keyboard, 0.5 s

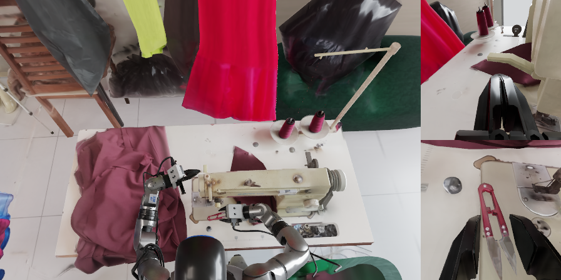R 32 1109 222, -84 53 2, -5 -11 99, 31. L -60 987 357, 92 17 37, 35 9 -93, 0. Camera 1122, -1 90 44, 100 1 0

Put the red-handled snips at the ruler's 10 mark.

R> x20
